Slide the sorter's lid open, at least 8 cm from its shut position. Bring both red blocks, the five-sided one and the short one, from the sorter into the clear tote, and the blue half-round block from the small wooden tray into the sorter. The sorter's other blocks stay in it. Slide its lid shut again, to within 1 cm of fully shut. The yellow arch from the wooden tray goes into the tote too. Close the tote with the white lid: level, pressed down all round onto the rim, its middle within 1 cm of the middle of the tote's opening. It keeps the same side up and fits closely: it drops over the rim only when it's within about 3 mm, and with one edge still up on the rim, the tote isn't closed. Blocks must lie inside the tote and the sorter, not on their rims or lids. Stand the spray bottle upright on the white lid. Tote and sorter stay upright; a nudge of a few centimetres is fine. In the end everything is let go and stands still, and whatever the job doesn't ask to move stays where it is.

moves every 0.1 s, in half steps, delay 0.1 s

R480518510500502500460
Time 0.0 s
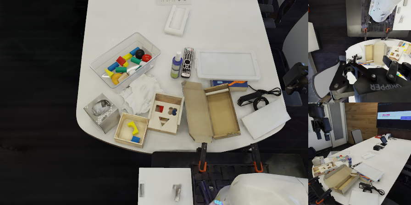C564 R600623317510599495401510499088e572559202

R462534521501502503460
R441550532501504503460
R428560540501506503460
R423564542501506503460
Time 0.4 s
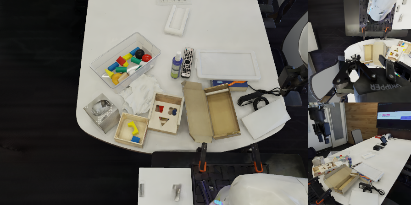C564 R595628319510599495400509499063e573558203

R443548534501506503460
R443548534501506503460
R440550535503508503460
R431556539503508503470
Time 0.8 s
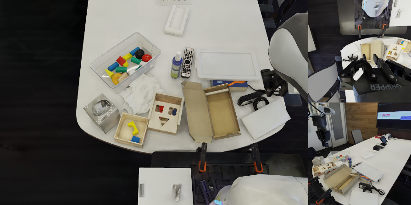C564 R587636324509599495400509501027e574555207

R441548533503506503479
R439550533503506503488
R436552536503506503500
R428558540503508503500
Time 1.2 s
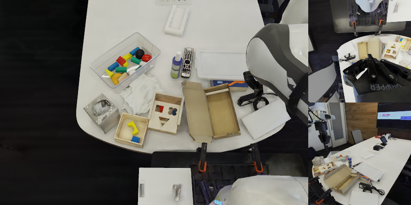C564 R578643328508600496400508503001e574552213

R441548533501506503500
R439552533501506503500
R436554536501508504500
R428560540503508505500
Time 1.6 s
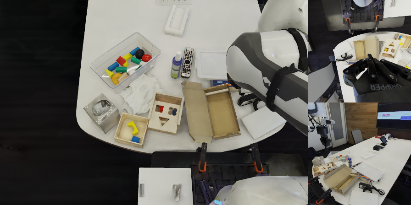C564 R570650333507600497400508505001e574549220

R439550533501506504500
R437552532501506504500
R434552535501508504500
R426556541501508504500
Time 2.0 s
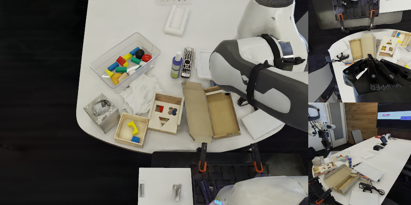C564 R562658337506600497400506507001e574545229

R438546537501506504500
R435548540501506504500
R431550543501508504500
R422556546501508504500
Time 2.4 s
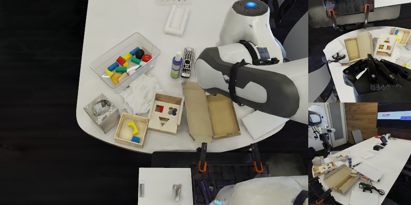C564 R554666341505600498401505509001e572543239

R433546539501506504500
R430550540499506504500
R430552542501508504500
R424556547501508504500
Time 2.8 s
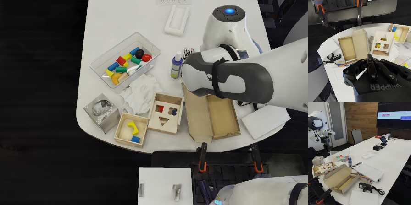C564 R545673345504600499401504511001e570542250

R436548540501506504500
R436552542499506502500
R435554544501506503500
R428558548501506503500
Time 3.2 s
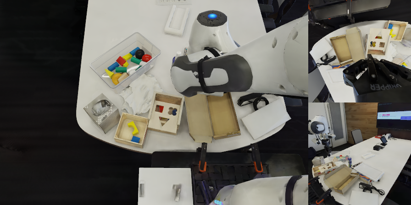C564 R536681349502600499401502514001e568543262

R438550541
R441548540
R445544539502504501500
R448540538
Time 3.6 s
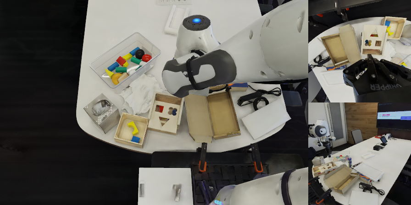C564 R528688353501600498401501515001e566546274

R453534533502504501500
R459530529
R471520526
R476516524504504501500
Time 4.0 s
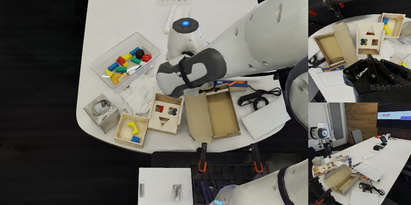C564 R522693356501600498401501517001e565548282

R479512520
R479512519
R481512519
R481512519
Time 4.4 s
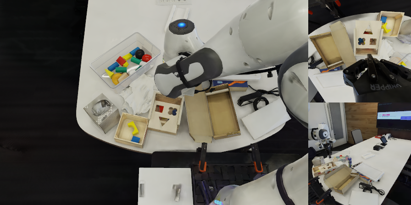C564 R520695358500600499402500518001e564550285

R483512520
R488508519
R493506517
R495502515
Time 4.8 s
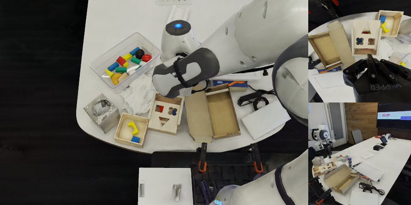C564 R517697358500600499402500518001e563551287

R498500514
R498500514
R498500512
R499500510
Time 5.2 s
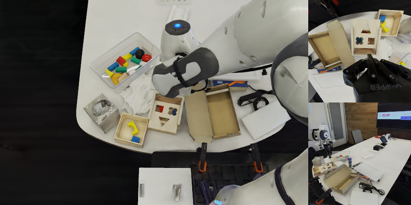C564 R517697359500600499402500518001e563551288

R498500506
hold
hold
hold
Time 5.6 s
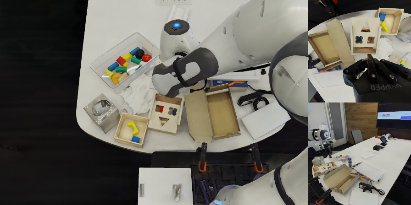C564 R517697360500600500402500518001e563552288

hold
R504528501
R507554504499502502500
R509582505
R509600505
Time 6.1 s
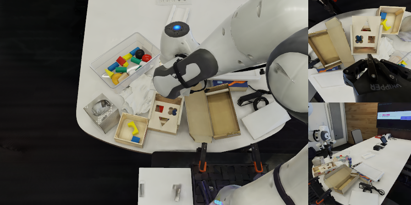C564 R518700361500600501402500519001e562553291

R507602504497504501500
R503596505
R498588508
R496578507
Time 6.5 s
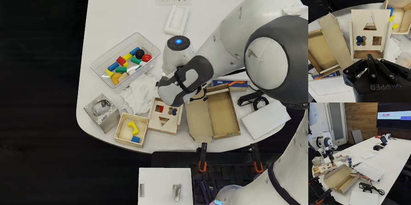C564 R520715361500600500402500520001e560560300

R494570504
R492548487
R488526471
R484508444
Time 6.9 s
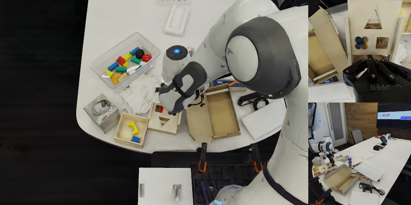C564 R519725360500600499402500520001e557566307

R482496420
R487492424
R492486415
R495480412
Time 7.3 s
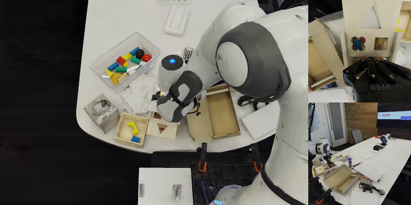C564 R515727352499600499402499520001e553567306

R501476420
R503472432
R507466452
R509460467
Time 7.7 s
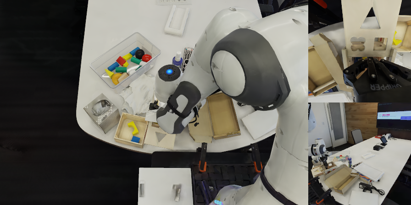C564 R513727343499600499402500520001e550565302

R511450480
R512442489
R508432507501492498500
R506426521499484497500
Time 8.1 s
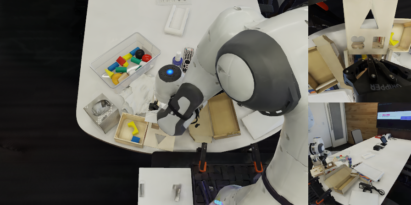C564 R513723342499600501402499520001e551562299

R506438527497468497500
R505454531497456497500
R501470530495448496500
R498482527494444498500
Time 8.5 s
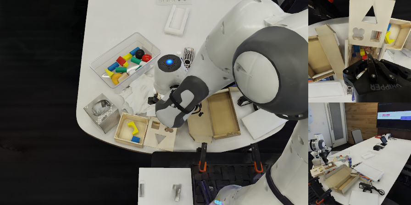C564 R512715348499600502400499502001e556558297

R493486527494442498500
R493492529494442498500
R496496520495456496500
R496498520495460496500
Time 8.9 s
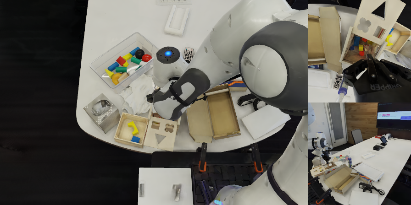C564 R510714352499600502402499479001e558559298

R495498515496462499500
R495496515496462499500
R498496512496472499500
R500496513495472496500
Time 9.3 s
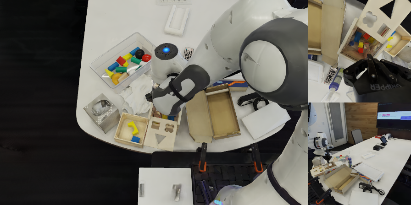C564 R509714355499600502407500462001e559560300

R498496512495472496500
R499496510494472498500
R499496508496476499500
R502496507496478499500
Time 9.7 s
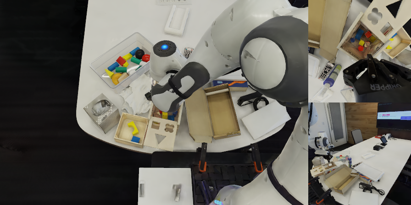C564 R508714357499600502412500452001e559561301

R503496503496484499500
R502496501494490498500
R503496497494492498500
R503494497495494496500
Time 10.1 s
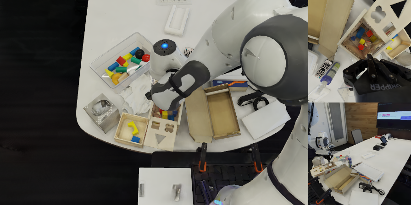C564 R508714358499600502415500447001e560562302

R504494495496494499500
R504494495496496499500
R505494497
R504496499
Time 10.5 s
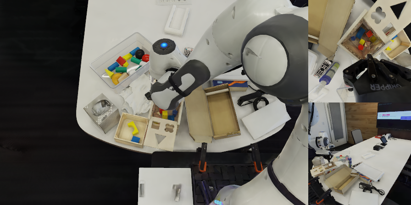C564 R508714358499600500416500446001e560562303

R503496499
hold
hold
hold
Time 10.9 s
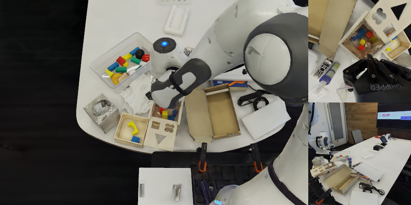C564 R508713358500600500417500445001e561562303

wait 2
R504498499503494497500
R508500501506488494500
R514500502513478487500
R522502505518468483500
R527500507523462480500
R527498507528462480500
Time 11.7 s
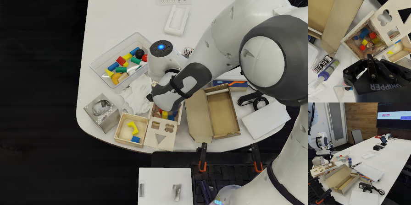C564 R510714358505600504424506435001e559562302

R526496504530460480500
R523496501529460482500
R521496499526460483500
R520496498526458485500
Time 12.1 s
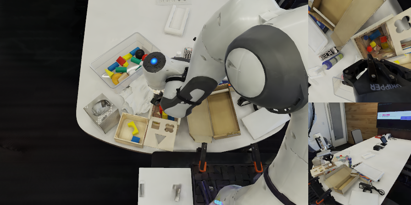C564 R515715360515597519442525422001e553561299

R520496498526458485500
R518498495523458487500
R517498493523458487500
R518498491521458486500
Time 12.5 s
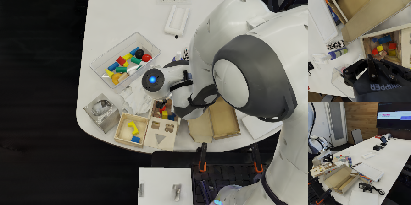C564 R518715362520591538467542416001e548561296

R518506489519462487500
R518512489517468487500
R514534490511480491500
R508558488506490496500
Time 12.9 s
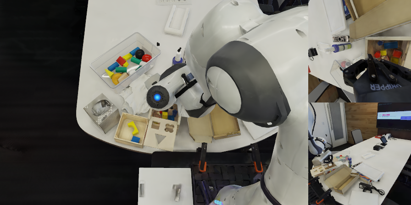C564 R520715363518586549484551416001e546561295

R505572491
R501578496
R497574501
R495568503
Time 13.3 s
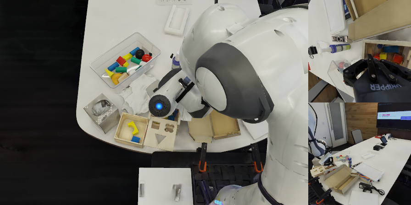C564 R522723362519584551488553416001e543566299

R494562500
R492560498
R494558494
R494556492
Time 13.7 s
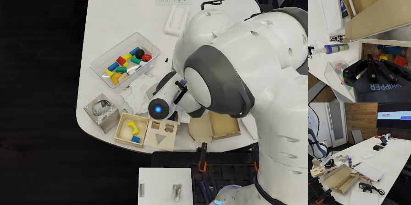C564 R522729363519584551488554416001e540570303

R497546491
R499542491
R499540491
R500538494
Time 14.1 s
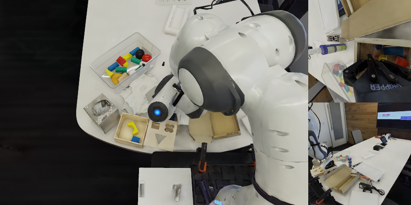C564 R522734363519584551488554417001e538574305

R501534492
R501534492
R500534494
R500536494
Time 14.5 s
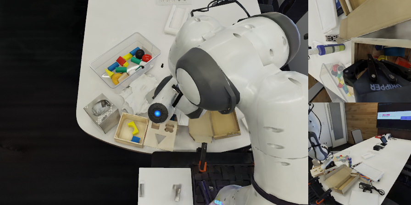C564 R522736363519584551488554416001e538576307

R500532494
R500528494
R501522492
R501518492
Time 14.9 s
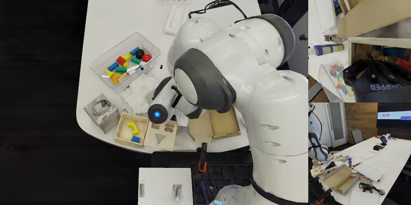C564 R521739363519584551488553416001e537578308

R502516492
R502514492
R502514492
R501510492
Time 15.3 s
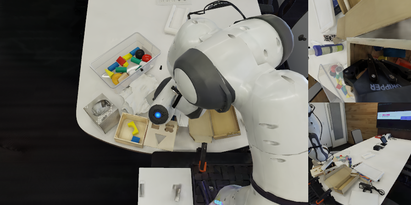C564 R522739363518584551488554416001e537579308

R497506495
R497502497
hold
hold
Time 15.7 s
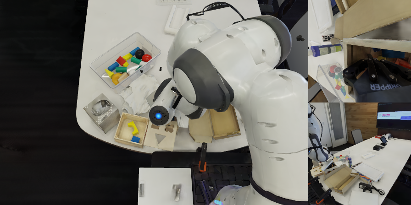C564 R522741363518584551487553416001e537579309

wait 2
R490500499
R482500498497498503500
R475500498
R475500498
R484502499
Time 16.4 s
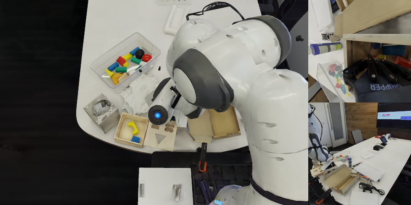C564 R519740363516585551487553416001e537579309

R490502497
R501488496
R508474494
R508458496
